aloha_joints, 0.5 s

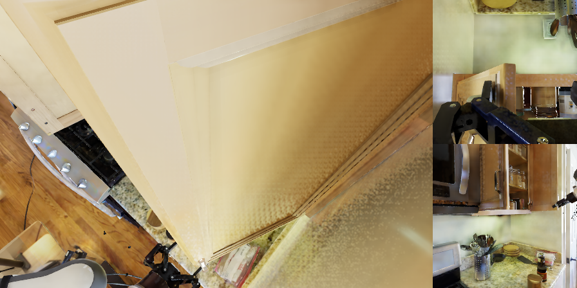R joints -43 -28 4 -138 72 142 -87, 489 -273 527, 88 1 -48, -1 100 0, 89. Camera 463 -385 1361, 34 31 -89, 68 -73 1
[-0.753, -0.488, 0.076, -2.407, 1.253, 2.474, -1.512, 1.00]

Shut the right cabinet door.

[-0.646, -0.529, 0.159, -2.454, 1.311, 2.596, -1.462, 1.00]
